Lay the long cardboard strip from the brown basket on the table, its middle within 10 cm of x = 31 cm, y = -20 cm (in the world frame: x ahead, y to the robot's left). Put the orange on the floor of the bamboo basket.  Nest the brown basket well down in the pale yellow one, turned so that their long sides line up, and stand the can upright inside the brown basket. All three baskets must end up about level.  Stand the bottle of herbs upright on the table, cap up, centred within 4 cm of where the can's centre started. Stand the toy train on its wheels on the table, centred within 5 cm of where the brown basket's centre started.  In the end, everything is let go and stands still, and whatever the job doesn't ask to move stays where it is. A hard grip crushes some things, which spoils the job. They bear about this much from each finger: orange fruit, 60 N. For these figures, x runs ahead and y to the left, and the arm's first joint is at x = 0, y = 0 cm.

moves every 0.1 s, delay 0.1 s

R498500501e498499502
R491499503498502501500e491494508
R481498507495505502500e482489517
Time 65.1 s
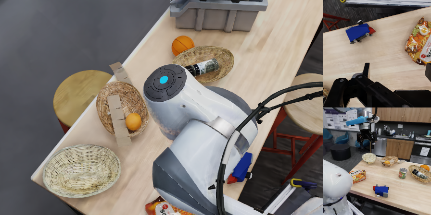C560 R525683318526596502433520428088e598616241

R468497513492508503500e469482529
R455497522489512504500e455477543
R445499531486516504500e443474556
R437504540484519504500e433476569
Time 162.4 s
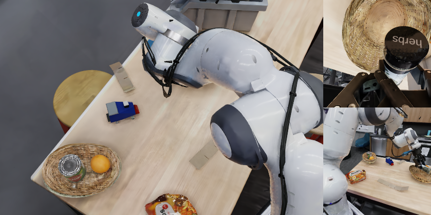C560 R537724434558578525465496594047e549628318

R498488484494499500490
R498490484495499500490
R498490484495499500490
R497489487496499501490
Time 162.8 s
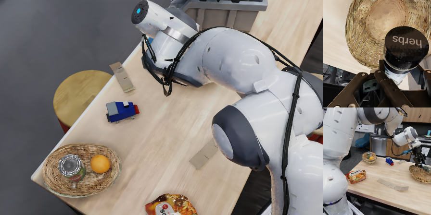C560 R537722433558578524465498594047e550627317

R498490490
R500492493
R502497496
R502501497
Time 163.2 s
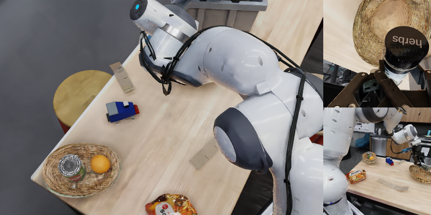C560 R536719430557579522464500593047e550625315

R502504499
R501504501
R500502502
R499501503
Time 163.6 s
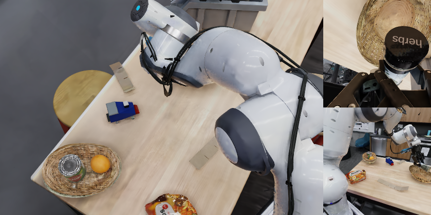C560 R537720429557579521464501593047e550625314

R499500504
R499500504
R499500504
R499500504
R500500503
R500500503
R500500502
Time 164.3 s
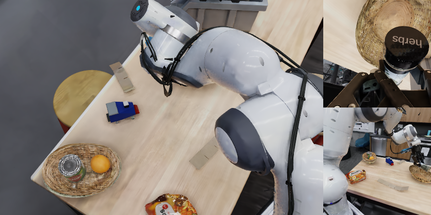C560 R536720429557579522464501593047e550625314

hold
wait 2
R498497496498497506490
R497493490495494513490
R496491482491491518490
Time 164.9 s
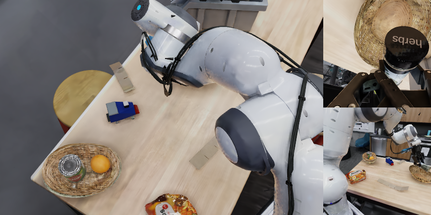C560 R536720430555581522463499593047e551624314

R498488475488488521490
R498489470487486522490
R498491468487486522490
R497495468487485521490
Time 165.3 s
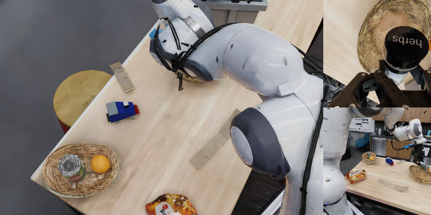C560 R534717427534592518456499590047e557620310

R496499468487485521490
R495501468486485520490
R494501469485485520490
R494501470485486519490
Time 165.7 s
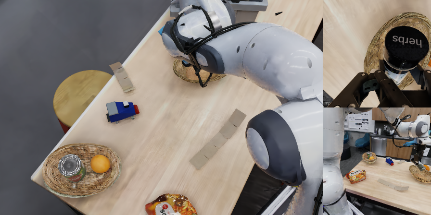C560 R533716420511599508445499584047e562617306

R494500469484486519490
R494500468483486518490
R493498468482485518490
R492497470481485518490
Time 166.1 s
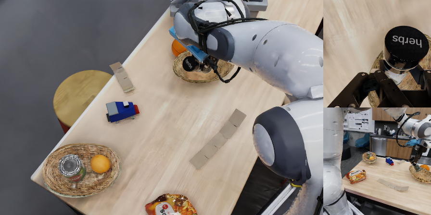C560 R532717414492599494436499577047e565616306

R491496474481485518490
R491497478480486518490
R491500480480486518490
R490502482479486518490
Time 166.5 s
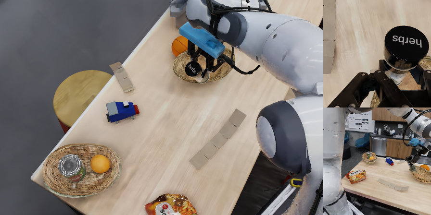C560 R531716405477594475427500569047e567618309

R490503483479486517490
R490506483478486517490
R491509483478486516490
R491516484477486516490
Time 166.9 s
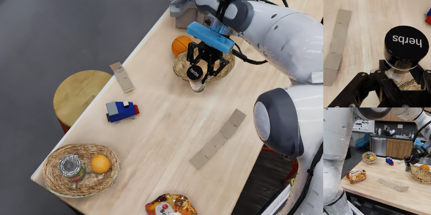C560 R529717399467582454420501560047e568623318

R492522484477486515490
R493527489482489512490
R494529494487492509490
R495525497491495506490
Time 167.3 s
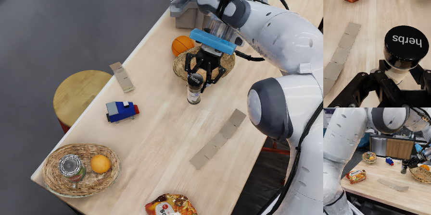C560 R528724394464568436414501550047e569632328

R496518498494496505490
R496512498496497504490
R497507498497498503490
R497506499497499502490
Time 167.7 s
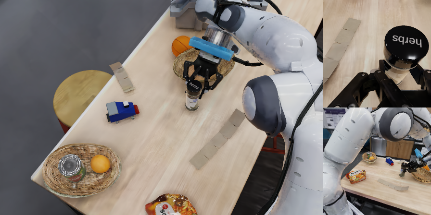C560 R527732393464564432412501548047e569638333

R497506499498499502490
R497507499498499502490
R497508500498499502490
R497509500
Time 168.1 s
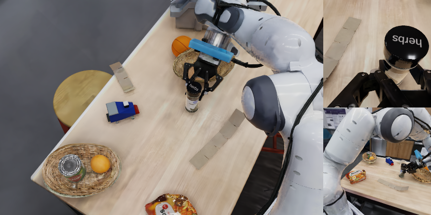C560 R527734393464563431412501548047e569639334

R497507501
R497504501
R497503501
R497503501
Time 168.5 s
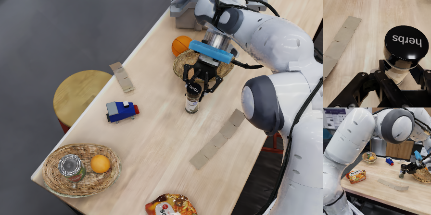C560 R527735393464562431412501548047e569640335

R497503501
R497503501
R498502500
R498502500
R499502499
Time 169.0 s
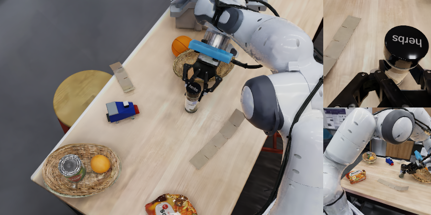C560 R527735393463562431412501547047e569640335

R499502499
R499502499
R499502499
R499502499
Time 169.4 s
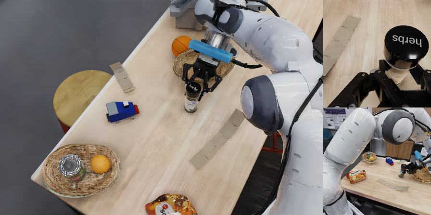C560 R527735393463562431412500547047e569641335

R499502499
R499502499500500500532
R499502499500500500532
R499502499500500500532
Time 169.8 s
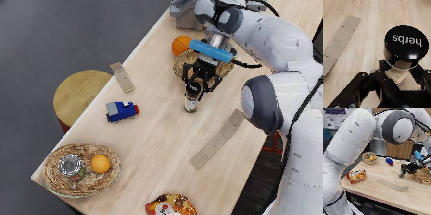C560 R527736393463562430412500547051e569641336

R500501499500500500523
R500498501501500500513
R501496501
R501496501
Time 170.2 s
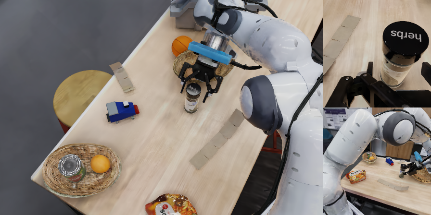C560 R527737393463561430412500547079e569642336

R501496500
R501497499
R501497498
R501498498
R501498498
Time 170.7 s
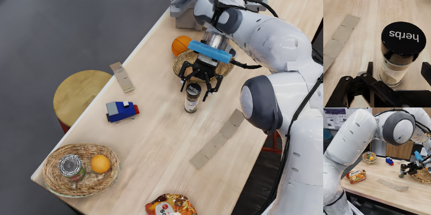C560 R527736394463562430412500547079e569642336

R501499497
R504495503
R507490509
R514479522
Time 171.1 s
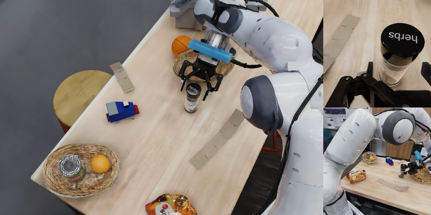C560 R527735394463562431412499547079e569641336

R519468533
R518450531499500499500
R514439526500501498500
R504433513500502496500
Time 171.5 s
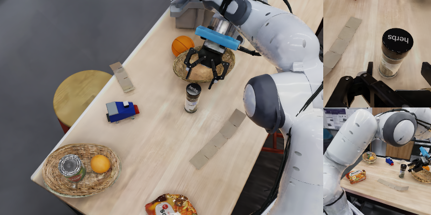C560 R531724400462563432412497547079e571641336

R494428503501502495500
R482441489504504493500
R473455479506505492500
R475474477505505493500
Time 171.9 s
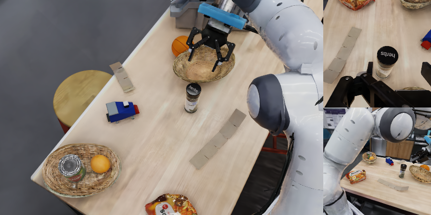C560 R530705403462567436413497548079e571637332

R472490471505506493500
R471500467505507493500
R468505464506508492500
R466505460506508492500
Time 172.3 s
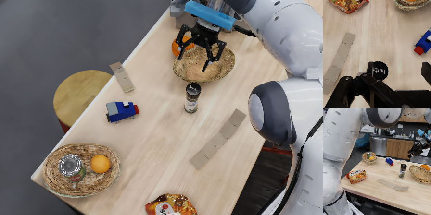C560 R521699397464574443414497551079e567627322

R465503459507508492500
R465501458507508492500
R466501459508508492500
R466501459508508492500
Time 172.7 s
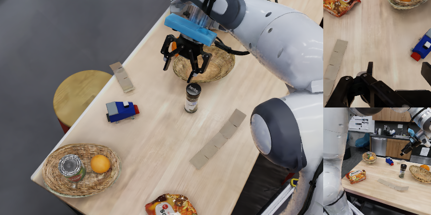C560 R510700388466580451416499555079e565618310

R467502460508508492500
R468502461508508492500
R468503462508507492500
R469503463508507492500
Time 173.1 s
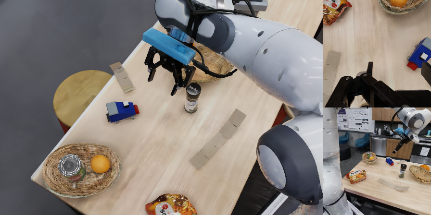C560 R499700378468586460420498559079e563613297

R469503464508507491500
R470503466508507490500
R471502467509507490500
R471502468509507490500
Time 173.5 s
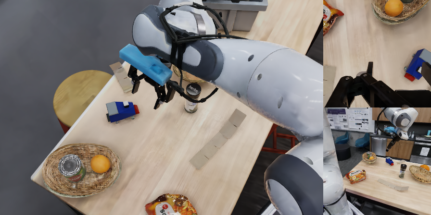C560 R487700368472590468423499564079e563610287

R471502468509507490500
R471502468509507490500
R470502469509506490500
R469501470509506490500
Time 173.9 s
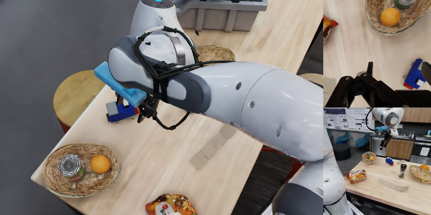C560 R477700358477595477426499567079e563609281

R469501470509506490500
R468501471509507490500
R467502472509507490500
R467504472509507490500
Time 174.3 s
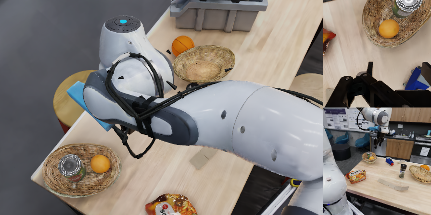C560 R467701348485598485429500571079e562608277

R467511475509507490500
R467518477509507490500
R471527485507506492500
R476531491504505495500
